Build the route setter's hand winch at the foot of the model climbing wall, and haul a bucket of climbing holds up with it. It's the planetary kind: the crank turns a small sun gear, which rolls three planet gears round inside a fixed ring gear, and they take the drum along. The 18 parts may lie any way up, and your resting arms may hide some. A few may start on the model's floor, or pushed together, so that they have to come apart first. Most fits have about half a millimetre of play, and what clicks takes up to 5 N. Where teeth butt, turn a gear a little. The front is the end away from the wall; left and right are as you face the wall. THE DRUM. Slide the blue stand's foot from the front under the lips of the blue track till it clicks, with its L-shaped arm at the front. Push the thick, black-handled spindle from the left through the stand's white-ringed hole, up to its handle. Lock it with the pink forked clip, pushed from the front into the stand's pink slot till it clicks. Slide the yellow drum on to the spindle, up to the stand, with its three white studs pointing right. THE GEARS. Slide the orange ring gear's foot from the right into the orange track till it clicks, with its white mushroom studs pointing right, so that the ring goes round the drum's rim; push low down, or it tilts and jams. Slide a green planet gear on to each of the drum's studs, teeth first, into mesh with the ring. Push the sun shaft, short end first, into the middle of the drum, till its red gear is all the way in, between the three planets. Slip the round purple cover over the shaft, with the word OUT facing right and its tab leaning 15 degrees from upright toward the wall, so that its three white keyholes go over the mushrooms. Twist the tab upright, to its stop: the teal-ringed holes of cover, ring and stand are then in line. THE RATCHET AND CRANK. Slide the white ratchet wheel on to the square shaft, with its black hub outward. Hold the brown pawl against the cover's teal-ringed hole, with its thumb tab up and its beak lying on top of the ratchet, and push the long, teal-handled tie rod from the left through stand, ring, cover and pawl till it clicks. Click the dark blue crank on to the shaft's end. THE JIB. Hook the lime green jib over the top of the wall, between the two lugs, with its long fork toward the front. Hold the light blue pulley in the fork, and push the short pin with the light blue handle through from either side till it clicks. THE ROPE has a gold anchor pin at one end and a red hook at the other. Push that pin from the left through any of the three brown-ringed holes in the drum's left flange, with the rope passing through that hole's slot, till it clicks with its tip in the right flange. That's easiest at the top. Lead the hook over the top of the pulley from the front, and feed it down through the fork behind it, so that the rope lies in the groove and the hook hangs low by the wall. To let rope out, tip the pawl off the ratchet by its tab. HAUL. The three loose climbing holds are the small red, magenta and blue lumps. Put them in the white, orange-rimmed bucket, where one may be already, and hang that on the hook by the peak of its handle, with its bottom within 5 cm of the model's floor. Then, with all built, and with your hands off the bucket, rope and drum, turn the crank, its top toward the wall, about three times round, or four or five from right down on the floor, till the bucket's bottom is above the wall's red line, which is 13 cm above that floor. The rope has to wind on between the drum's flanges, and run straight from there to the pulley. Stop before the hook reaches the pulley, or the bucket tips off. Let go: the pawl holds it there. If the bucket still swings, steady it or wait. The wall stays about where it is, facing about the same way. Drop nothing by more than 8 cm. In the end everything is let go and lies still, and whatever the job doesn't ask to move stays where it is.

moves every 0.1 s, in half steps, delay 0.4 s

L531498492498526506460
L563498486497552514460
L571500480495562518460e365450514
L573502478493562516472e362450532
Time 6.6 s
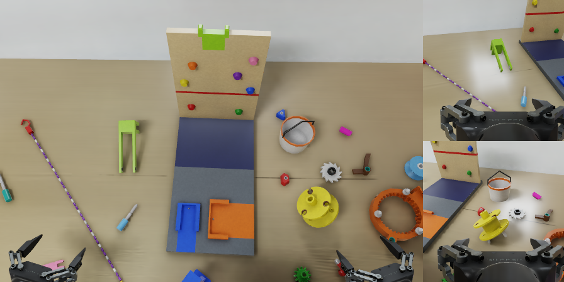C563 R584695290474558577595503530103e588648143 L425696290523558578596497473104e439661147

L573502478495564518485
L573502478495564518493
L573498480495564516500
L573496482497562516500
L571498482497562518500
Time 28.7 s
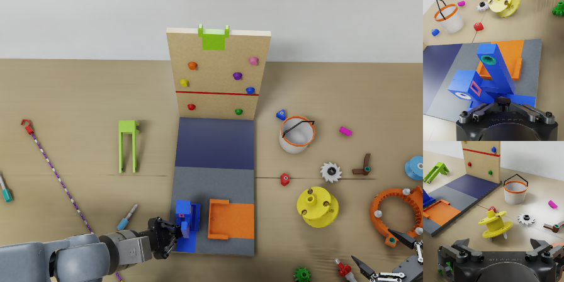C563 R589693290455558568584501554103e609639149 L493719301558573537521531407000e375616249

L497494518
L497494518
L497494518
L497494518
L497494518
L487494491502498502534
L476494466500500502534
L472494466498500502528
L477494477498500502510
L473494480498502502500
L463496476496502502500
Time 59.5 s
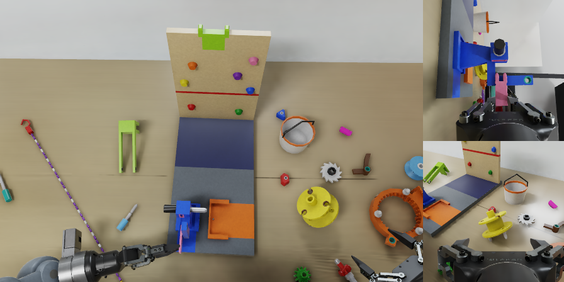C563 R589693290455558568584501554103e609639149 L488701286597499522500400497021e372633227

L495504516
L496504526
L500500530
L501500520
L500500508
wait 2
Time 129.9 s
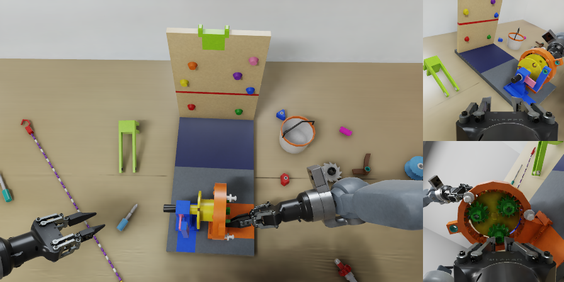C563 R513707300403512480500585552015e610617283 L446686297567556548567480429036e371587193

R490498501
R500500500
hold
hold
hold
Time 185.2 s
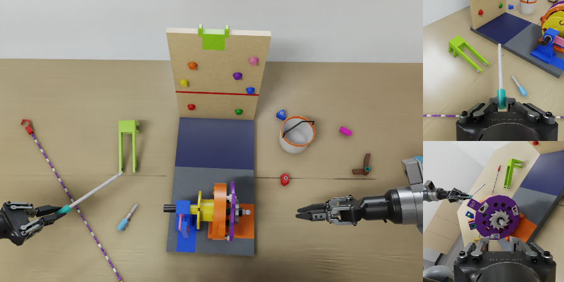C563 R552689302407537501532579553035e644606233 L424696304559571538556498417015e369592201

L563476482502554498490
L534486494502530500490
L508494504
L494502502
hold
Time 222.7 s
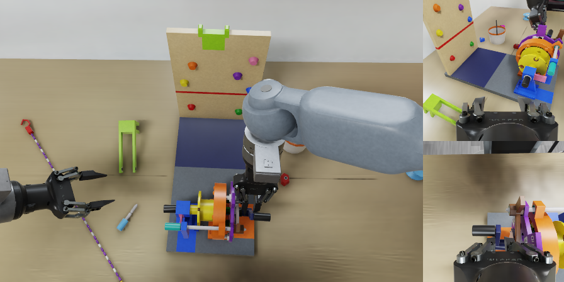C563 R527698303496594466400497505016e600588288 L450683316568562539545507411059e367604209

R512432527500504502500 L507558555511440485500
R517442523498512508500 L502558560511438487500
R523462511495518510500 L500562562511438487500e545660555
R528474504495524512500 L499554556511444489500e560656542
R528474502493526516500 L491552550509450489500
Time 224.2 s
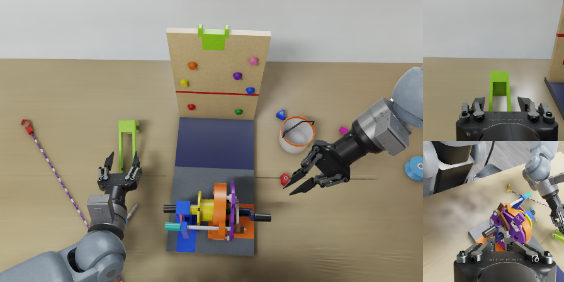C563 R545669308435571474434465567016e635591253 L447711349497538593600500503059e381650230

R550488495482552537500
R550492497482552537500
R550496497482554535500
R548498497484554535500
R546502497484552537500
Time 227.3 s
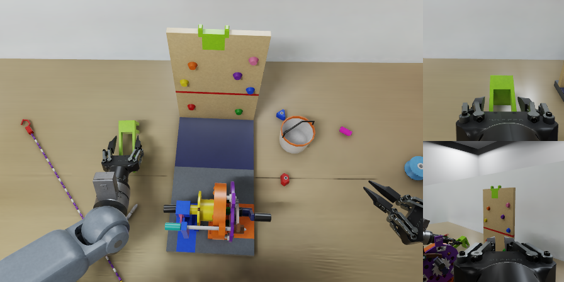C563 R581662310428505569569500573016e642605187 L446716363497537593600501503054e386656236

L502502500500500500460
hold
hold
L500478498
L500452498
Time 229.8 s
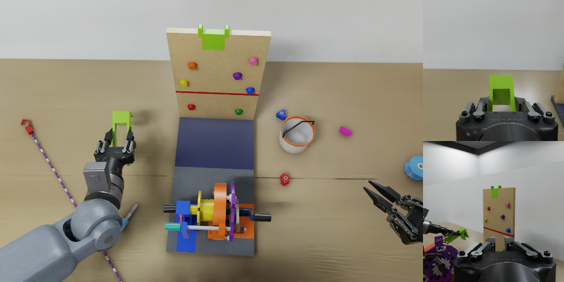C563 R581662310428505569569500573016e642605187 L444700363497539592600501503044e382650235

L513366513494504498490
L513370513492502500490
L529366516492502500490
L537368516492502500490
L549376519492504500490
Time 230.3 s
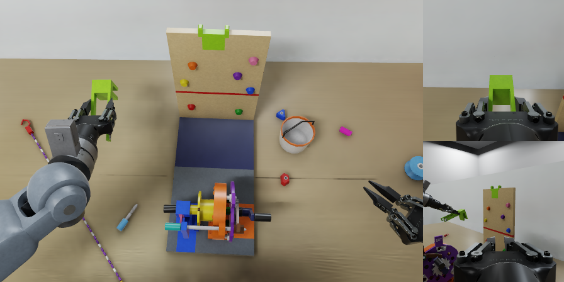C563 R581662310428505569569500573016e642605187 L441669366498546589600501502044e378640237

L555382521490502499490e540444605
L573392522490502499490e546420609
L579398523490502501490
L595420520488502499490
L599432520488502499490
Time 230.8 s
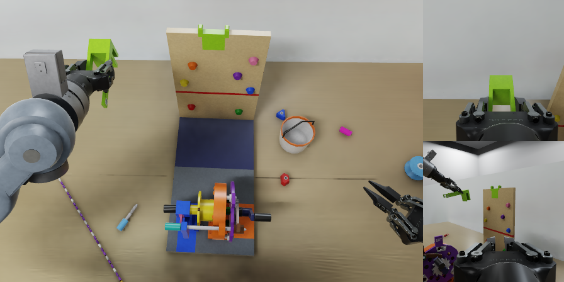C563 R581662310428505569569500573016e642605187 L450639368500555583600500500044e385635256

L599446520490502501490
L603456520490500501490e571378548
L603480516490500501490e578406543
L597488518494500502490
L595508514492500500490
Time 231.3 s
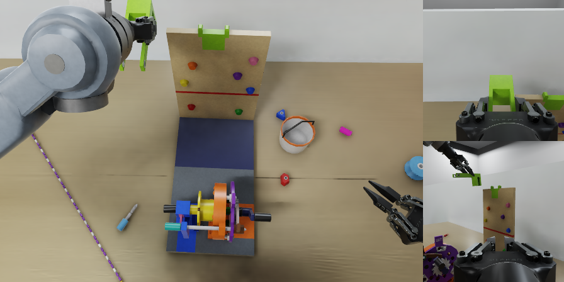C563 R581662310428505569569500573016e642605187 L474618372503564576600499497044e398608279

L595514512492500500490e580460529
L554508507e545466513
L510500507
L494500506
hold
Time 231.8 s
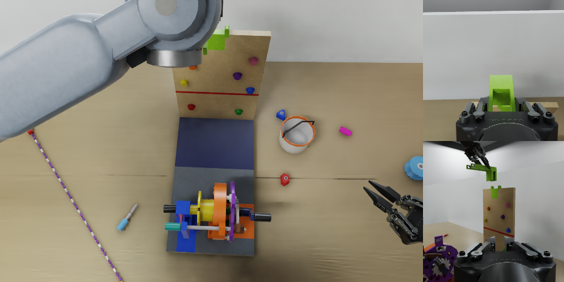C563 R581662310428505569569500573016e642605187 L504615375504571571600499495044e418590290

hold
hold
hold
hold
L502516498
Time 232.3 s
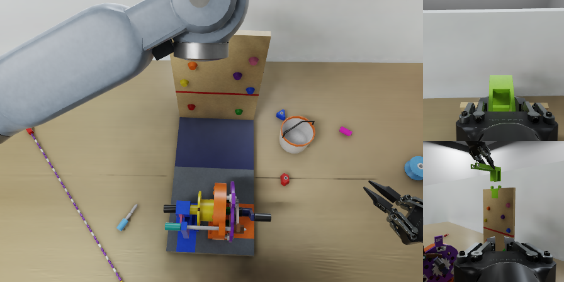C563 R581662310428505569569500573016e642605187 L505615376503571571600500496044e422587291

L504530498
L502540498e494484494
L498538498e493472490
L494516500
L498504500
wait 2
L498506498498500502490
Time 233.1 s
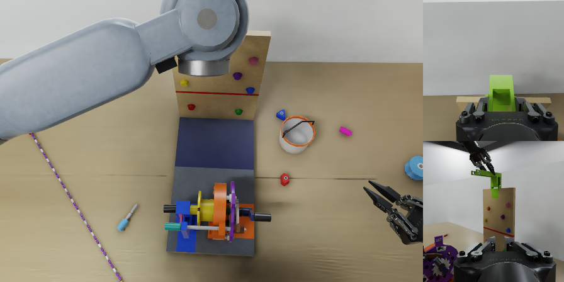C563 R581662310428505569569500573016e642605187 L506622376503571571600499496044e421584290

L498512498
L498516498e500472492
L500516500e501464490
L498508500
L498512498
L498512498
L498514498e502484494
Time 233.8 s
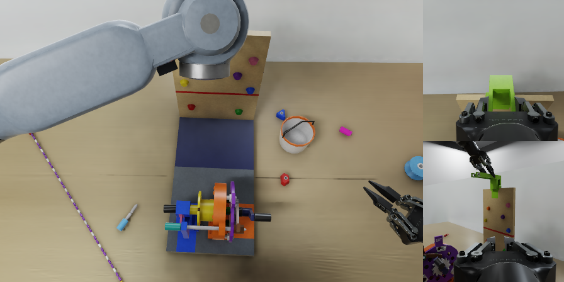C563 R581662310428505569569500573016e642605187 L506624376503571570600500496044e421582290

L500516498e502480494
L498512498
L500510498
L500510498
L500514498
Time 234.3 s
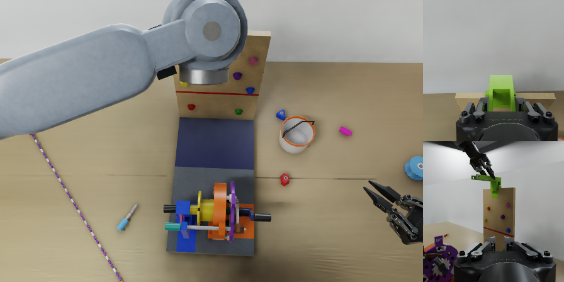C563 R581662310428505569569500573016e642605187 L505627376503571570600500496044e420579288

L498516498
L498512498e502492498
L500514498e504490498
L500512498
L500514498
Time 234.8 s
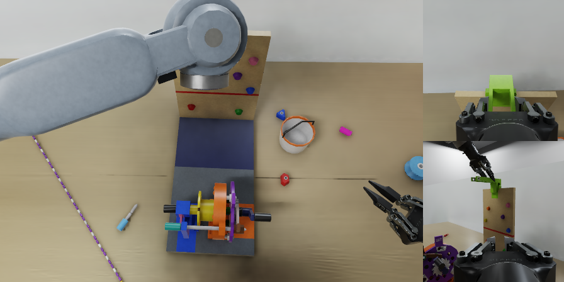C563 R581662310428505569569500573016e642605187 L505629376503571570600500496044e420578288

L502510498
L500512498
L500514498
L500516498
L500512498
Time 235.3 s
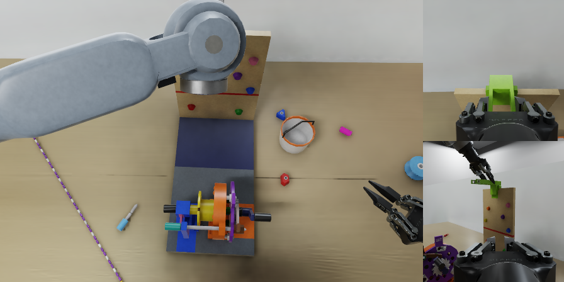C563 R581662310428505569569500573016e642605187 L505631376503571570600500496044e420578288

L498514498
L498516498
L498518498
L498512498
L498508498
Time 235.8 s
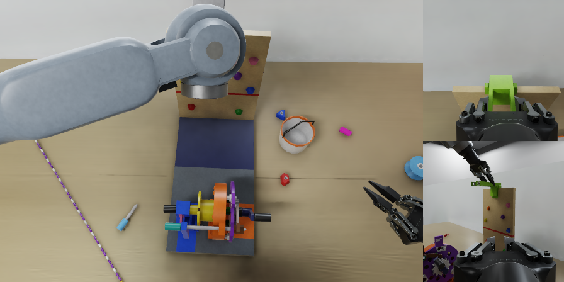C563 R581662310428505569569500573016e642605187 L505633376503571570600500496044e420579288

L498506498
L498506498
L498506498
L498506498
L498506498
L498506498
L498506498e504494500
R518512507494502494540 L498506498498500502516
R533522514489504489540 L498506498498500502516
R555532521485506487540 L498504500500500502514
R563540524481506485531 L502494502502500500505
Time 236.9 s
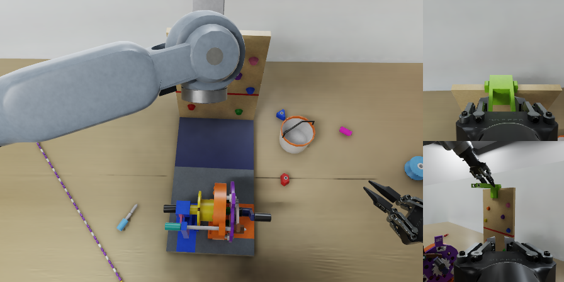C563 R581662310428505569569500573016e642605187 L505635376503571570600500496044e420579288

R567542526479508483520 L503482490
R567540526481508483510 L503472478
R569542526481508483500 L498448464502504500500
R568542528481508483500 L489436455500506500500
R568540528481508483500 L482442473502514500500
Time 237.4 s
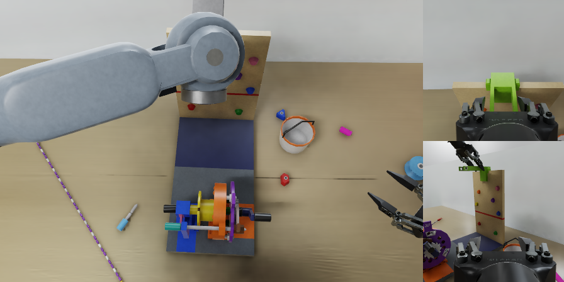C563 R591670315431521570572502570069e642605187 L505636376502572570600501496058e419578288

R571542526479508483500 L476462493502520502500
R571542526479508483500 L450470501500530504500
R569540526481508483500e508490539 L438460500500544502500
R569540526481508483500e507490543 L434466502500538502500
R571544526479508483500 L446478499500530502500
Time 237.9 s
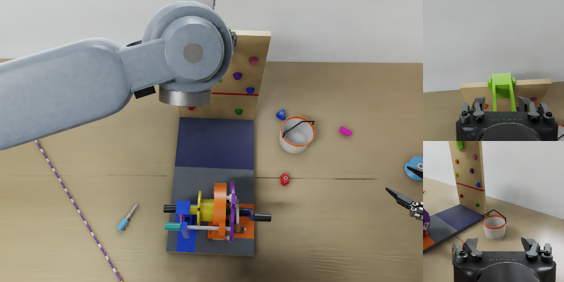C563 R609681322442546567577503564075e644604193 L501625368508572569599502487058e411573280

R571542526479508483500 L454484499500526504500
R569540526481508483500 L438480506502522504500e516382407
R567538524481508485500 L438486506502526504500e514420427
R565536524481508485500 L438490506502530506500
R561532524483508485500 L432494506500534504500
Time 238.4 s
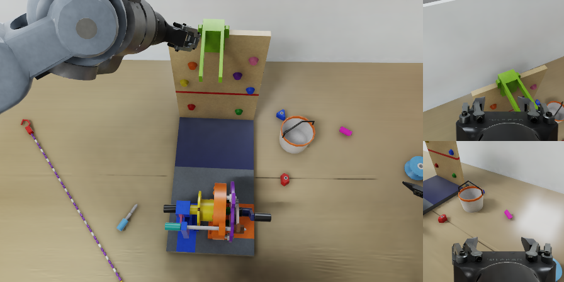C563 R623691328453564561581503559075e646603202 L491620367529573562589502455058e398567266

R555528521485506487500 L430500504498538502500e481510487
R549524519487506489500 L421510507498540502500e490510497
R549522517489506489500 L419514507500544504500
R545520517489504489500 L407536508500548504500
R543522515489506489500 L401554508498552504500
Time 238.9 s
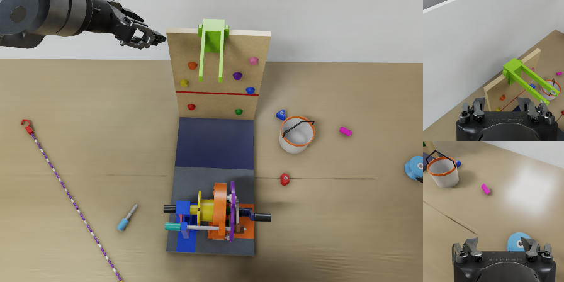C563 R638701334466579551584501554075e646605214 L478619366544575550571505429058e397553252

R527512510494504494500 L433538510498528502500
R514504501 L471508516
R508502498 L500490504
R504500498 L502496500
R504500498
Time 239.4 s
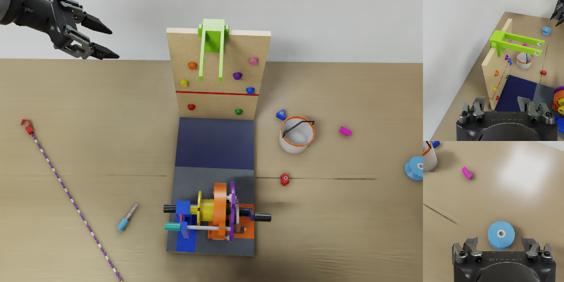C563 R648707339476586544586499551075e646606224 L456628366559577524533505406058e396559258

R504500498
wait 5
R495524510
R489546521498498502500
R485554521
R491546517
R495540514
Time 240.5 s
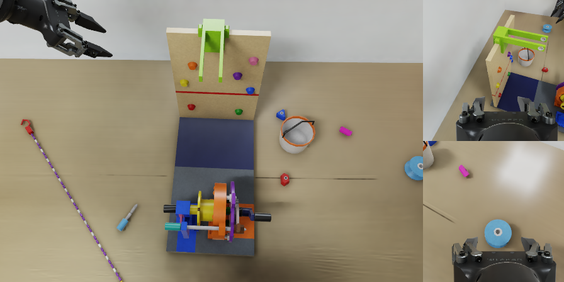C563 R649707339476586544587498550075e645606226 L457627366559577525533505406058e397560259

R491536513
R493520510
R500508502
R502500500502500500460
R498502500500500500460
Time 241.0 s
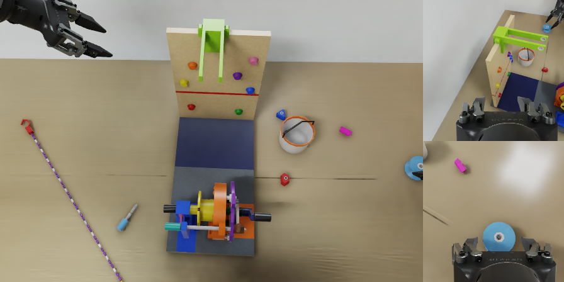C563 R646718344475587543586500551075e644609235 L457627366559577525532505406058e397560259

R498502500500500500460
R496502500500500500460
R496502500500500500460
R496502500500500500460
hold
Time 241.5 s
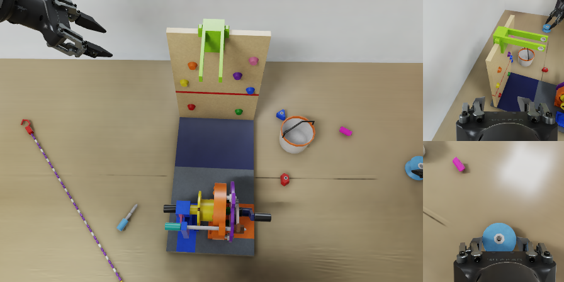C563 R646720345475587543586499551059e643610236 L457627366559577525532505406058e397560259

hold
R500478498
R500452498
R502432506
R497428510
R498454508
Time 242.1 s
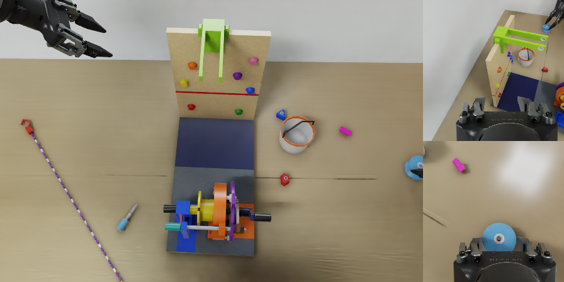C563 R645719344475587543586499551059e643609236 L457627366559577525532505406058e397560259

R500480508
R502494504
R502494504
R502494504
R504494504
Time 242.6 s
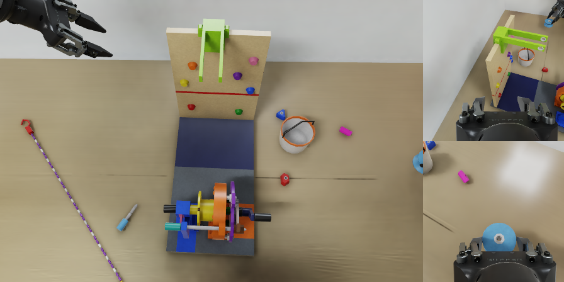C563 R645708344475587543586499551059e645607231 L457627366559577525532505406058e397560259

R502496502
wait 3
R464480500501498512490
R426460498503498524490
R396444498506496532490
R382440495506494536490
R376438495506494536490
R376438495506494536490
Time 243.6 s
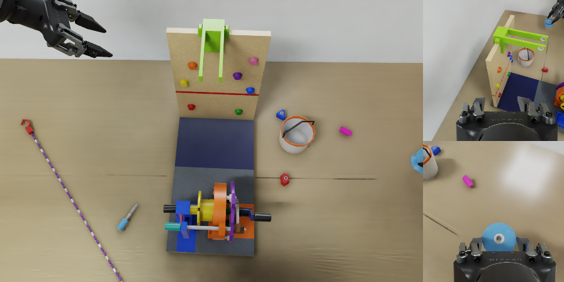C563 R641705344470585544586504551059e645606230 L457627366559577525532505406058e397560259

R376438493504494536490
R376438493504494536490
R376440491506494536490
R376442491506494536490
R378442489504494536490
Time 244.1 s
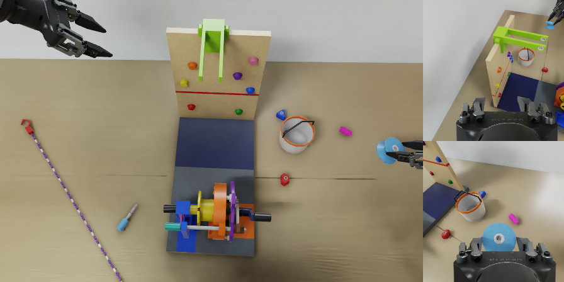C563 R611689344443568546579528555059e646606224 L457627366559577525532505406058e397560259

R378440491504494536490e500518502
R376442491506494536490e500522508
R374444488504494538490
R375446486502494538490
R376440489506494536490
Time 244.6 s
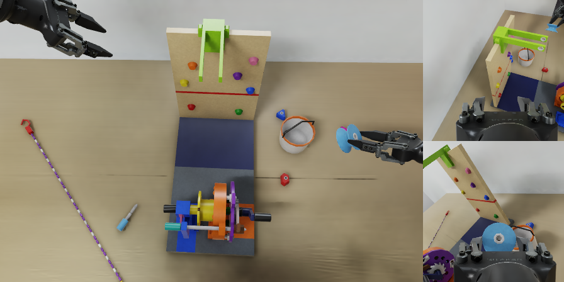C563 R581672343422543546563549560059e646606224 L457627366559577525532505406058e397560259

R377442487506494536490
R377442487504494536490
R378442489504494536490
R382442489504494536490e481556547
R402456490502496530490e480556539
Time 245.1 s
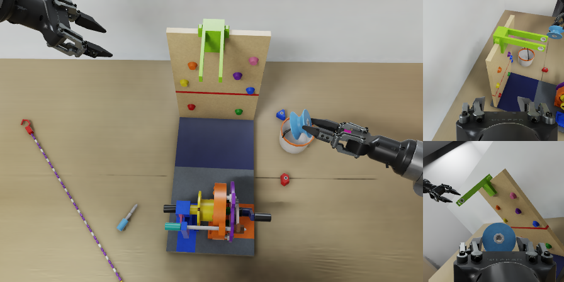C563 R550655341411511545541564565059e645611229 L457627366559577525532505406058e397560259

R424466491501498524490
R446476495501498516490
R456478493501498514490
R454476497501498516490
R444474497501496518490
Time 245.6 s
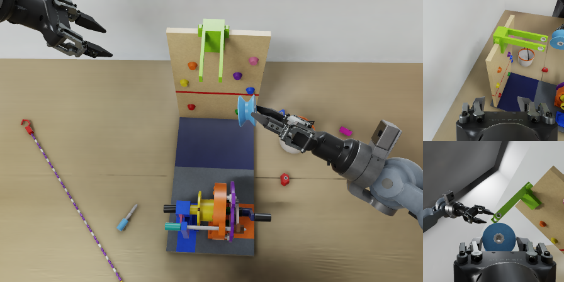C563 R523641340411483541518570569059e640621241 L457627366559577525532505406058e397560259

R451476509501498514490
R466482524501500512490e472538530
R485492523500500506490e483528515
R497504510
R504506504
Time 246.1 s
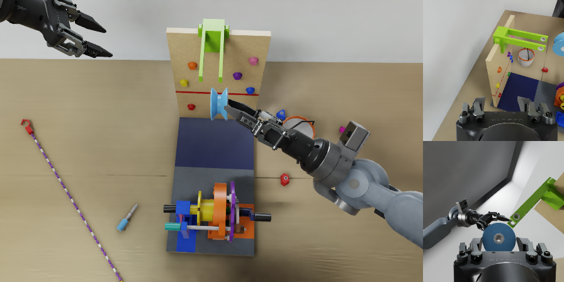C563 R510634339413470539507571570059e636628248 L457627366559577525532505406058e397560259

R502504500
R500504500
R500504500
hold
hold
